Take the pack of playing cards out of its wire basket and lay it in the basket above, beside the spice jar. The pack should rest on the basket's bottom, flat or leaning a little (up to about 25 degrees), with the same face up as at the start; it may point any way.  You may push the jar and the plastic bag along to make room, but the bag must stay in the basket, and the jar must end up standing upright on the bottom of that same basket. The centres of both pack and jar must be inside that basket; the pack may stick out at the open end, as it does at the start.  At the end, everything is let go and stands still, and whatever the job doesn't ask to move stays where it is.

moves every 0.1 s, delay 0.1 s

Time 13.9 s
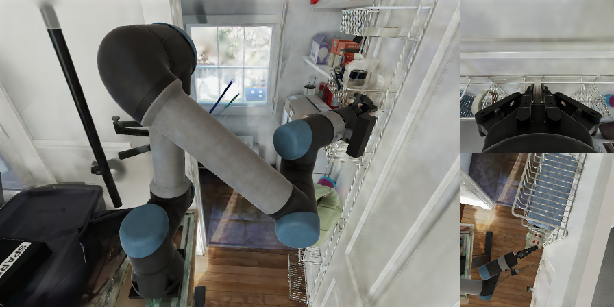C532 R591554386586500551500600500016

R503502511
R503503510
R503503509
R503503509
R502502508
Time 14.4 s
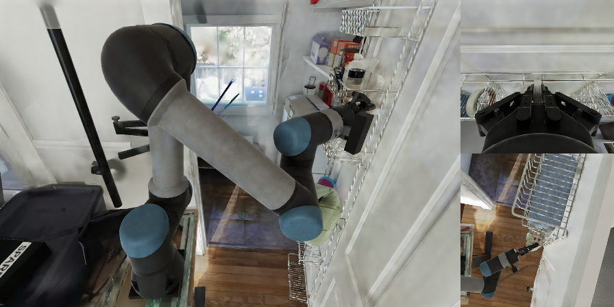C532 R592554390586500551500600500016

R502502507
R502502506
R502502506
R502502505
R502502505
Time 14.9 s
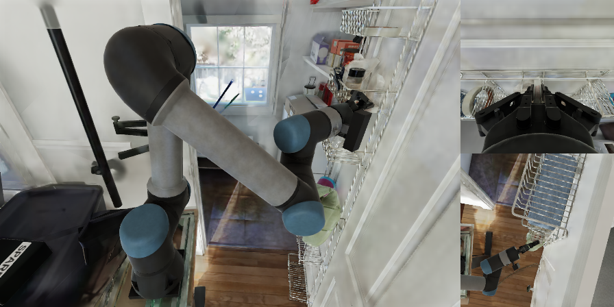C532 R592554393586500551500600500016

R502503504
R502503504
R502503503
R502502503
R501503503
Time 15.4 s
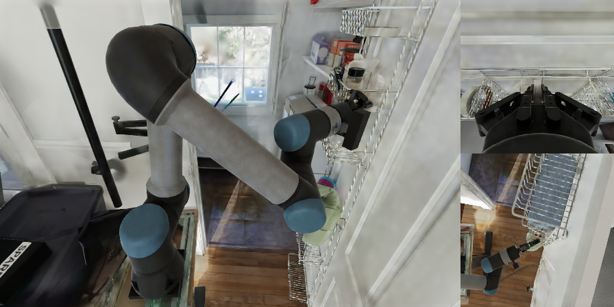C532 R593555394586500551500600500016

R501502503
R501503503
R501503503
R501503503
R502503503
